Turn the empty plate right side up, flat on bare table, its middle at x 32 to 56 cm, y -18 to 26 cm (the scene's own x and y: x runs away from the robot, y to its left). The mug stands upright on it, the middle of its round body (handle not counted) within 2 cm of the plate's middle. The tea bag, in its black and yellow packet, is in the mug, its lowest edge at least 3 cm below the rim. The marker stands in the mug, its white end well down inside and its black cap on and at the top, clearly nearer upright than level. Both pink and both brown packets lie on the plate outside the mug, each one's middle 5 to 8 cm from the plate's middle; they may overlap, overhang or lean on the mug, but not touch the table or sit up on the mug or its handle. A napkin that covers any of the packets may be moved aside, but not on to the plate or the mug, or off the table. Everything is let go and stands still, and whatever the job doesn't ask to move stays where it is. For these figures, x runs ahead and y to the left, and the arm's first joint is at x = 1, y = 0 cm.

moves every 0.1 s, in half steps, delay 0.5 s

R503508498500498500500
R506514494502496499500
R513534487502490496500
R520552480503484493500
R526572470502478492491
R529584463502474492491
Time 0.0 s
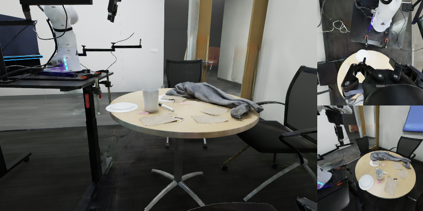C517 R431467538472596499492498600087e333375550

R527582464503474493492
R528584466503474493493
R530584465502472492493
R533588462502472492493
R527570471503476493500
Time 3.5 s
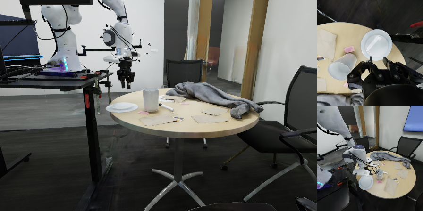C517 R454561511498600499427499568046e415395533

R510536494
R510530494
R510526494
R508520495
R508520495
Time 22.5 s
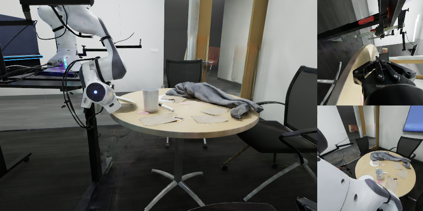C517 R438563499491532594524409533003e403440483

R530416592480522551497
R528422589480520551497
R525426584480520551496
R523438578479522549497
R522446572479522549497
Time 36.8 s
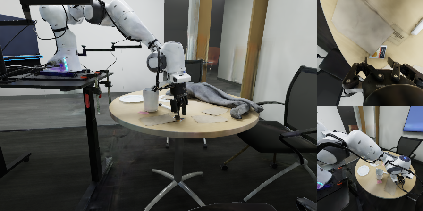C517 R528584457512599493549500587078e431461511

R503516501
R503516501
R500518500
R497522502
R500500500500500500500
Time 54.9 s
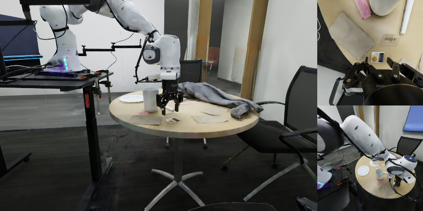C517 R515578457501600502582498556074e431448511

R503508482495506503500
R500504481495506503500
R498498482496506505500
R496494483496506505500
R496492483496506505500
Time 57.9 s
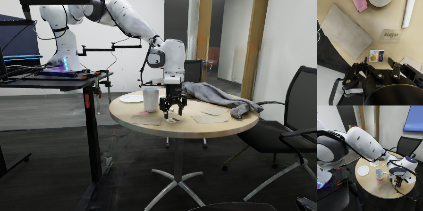C517 R519583456500600501584500555079e431459511

R509518499
R508518497
R508518497
R510518496
R508520497
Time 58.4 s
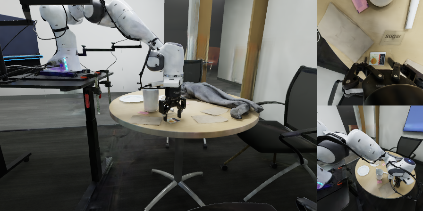C517 R518586457499600502584500554079e431461511

R506524498
R500500500500500500500
R500500500
hold
hold
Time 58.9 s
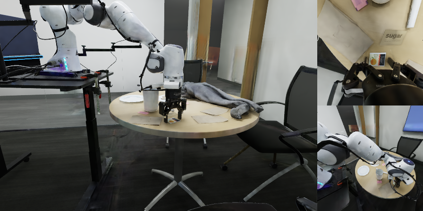C517 R518587457500600501584499554079e431463511

R498500501500500500460
R498500501500500500460
R498502501500500500460
R497508507501500502460
R495510508501500502460
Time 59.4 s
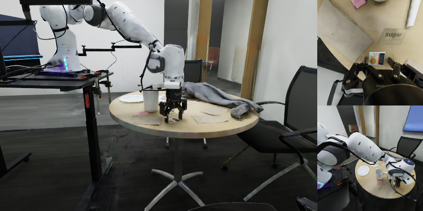C517 R519587456500600501584499554079e430464511

R495510508501500502460
R495510508501500502460
R495510508
R495510508
R495510508
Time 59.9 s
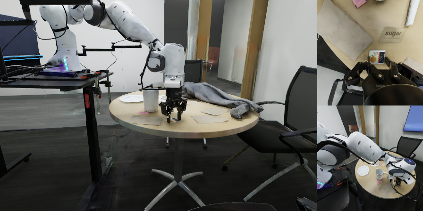C517 R519586455501600500584499554060e430463511

R495510508
R495510508
R495510508
R495510508
R495510508
R495510508
R495510508
R495510508
R495510508
R495504508
R495500508
R495484508501498502490
R494468509501496502490
R481448512501490502490
R471430514501486502490
R446422520500480500490
R423422528501478502490
R424436529501480502490
R409448536502480503490
R399458538501478502490
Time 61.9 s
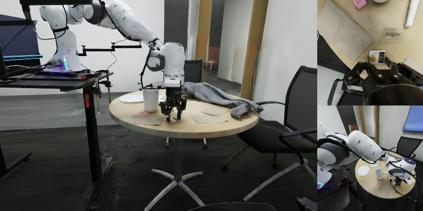C517 R519585456501600501583499555060e431460511

R390464539501476502490
R383468539501476502490
R380468538501476502490
R380468538500474500490
R402466532500480500490
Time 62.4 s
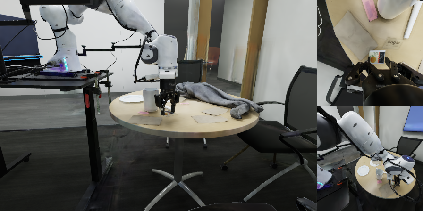C517 R509577459500600500576499565060e430441511

R403466533500480500490
R403466533499478498490
R397468535499476498490
R414470529499480498490
R417468536499480498490
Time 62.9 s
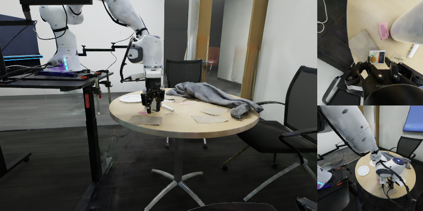C517 R493577463499600501567500574060e427429510

R419468544499476498490
R421468550499474498490
R428470565499472498490
R434468575499472498490
R446468575499474498490
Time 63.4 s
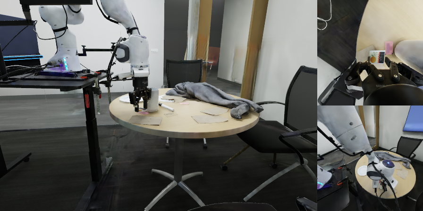C517 R478577469499600501558500581060e422421509

R457468582499474498490
R468468584499474498490
R477470590497472499490
R483470567496478498490
R486472568496478498490
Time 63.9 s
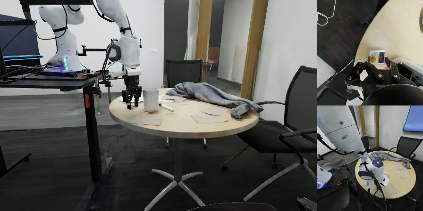C517 R467577480499600501545499589060e420415510

R487472570496478498490
R487474577496476498490
R490474563496480498490
R490474566494480499490
R491476567494480499490
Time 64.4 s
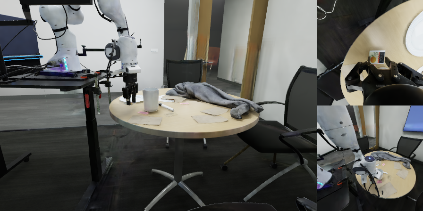C517 R463576497499600503531498595060e420411515

R491476575494478499490
R491476553494484499490
R492482550496484498490
R494486542496486498490
R493490538496488498490
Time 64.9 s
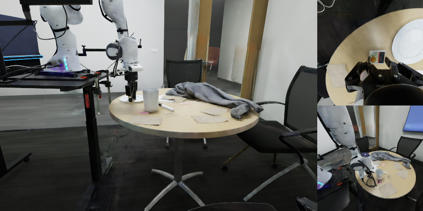C517 R462576512499600503518498598060e423410522

R494490525496492498490
R496496519496492498490
R496502512496494498490
R496506509496496498490
R497508507494496499490
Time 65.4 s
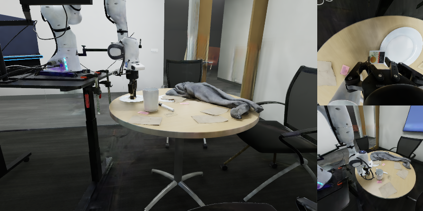C517 R462576527498600503505497600060e426409530

R500512500493498497490
R501514494495500496490
R504514491
R506512487
R506512484
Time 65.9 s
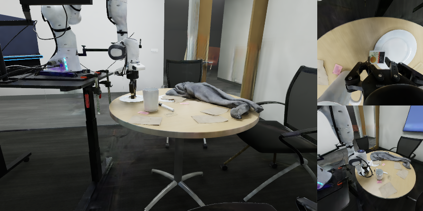C517 R461577532498600503500497600060e427410534

R509510485
R511506484
R511502484
R510500482
R508498483
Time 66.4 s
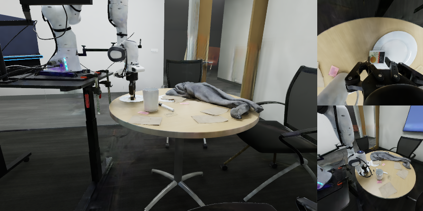C517 R460580534498600502498498600060e429412535

R508496483
R506498487
R505498492
hold
hold
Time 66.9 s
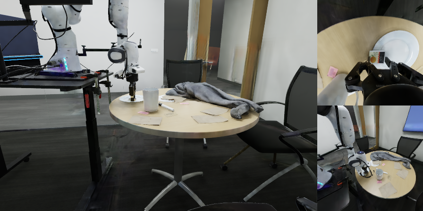C517 R460581533499600502499498600060e430414535

hold
hold
hold
R499500498500500500514
R498500501500500500513
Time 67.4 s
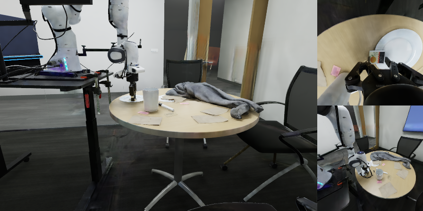C517 R461581532500600501500499600060e430414535

R498500501500500500513
R498500501500500500508
hold
hold
hold
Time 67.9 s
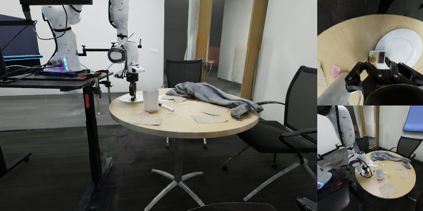C517 R461581532500600500500500600065e430414536

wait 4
R500494500
R500488500503500501500
R499478498508500502500
R499468498514500500500
R498458494524500501493
R494452487534498502493
R492452477543496504484
R491456468549496502489
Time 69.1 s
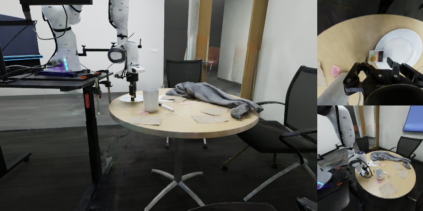C517 R461581532500600501500499600073e429413532

R495468463554496499480
R502480466557496497489
R506492472559496496479
R513502480561496495489
R520510487561498495482
